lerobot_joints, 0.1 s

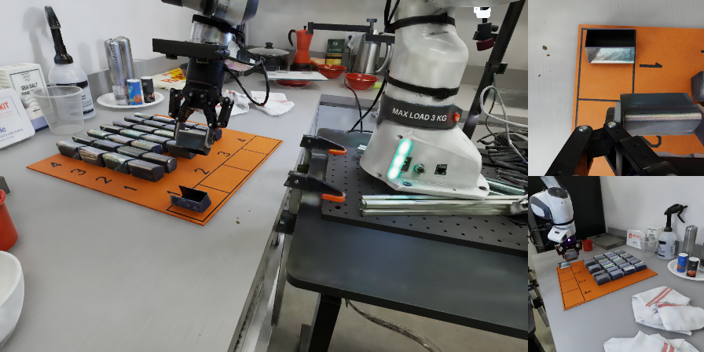R joints 38 14 -31 -150 69 147 37, 400 91 96, 2 43 -90, 100 -6 0, 65. Camera 94 594 350, 25 -83 -50, -95 -32 5
{"j1.pos": 38.0, "j2.pos": 13.9, "j3.pos": -30.9, "j4.pos": -149.6, "j5.pos": 69.5, "j6.pos": 147.0, "j7.pos": 37.1, "grip.pos": 73}

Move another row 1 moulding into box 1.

{"j1.pos": 31.8, "j2.pos": 15.6, "j3.pos": -30.2, "j4.pos": -150.7, "j5.pos": 80.3, "j6.pos": 134.6, "j7.pos": 23.3, "grip.pos": 59}
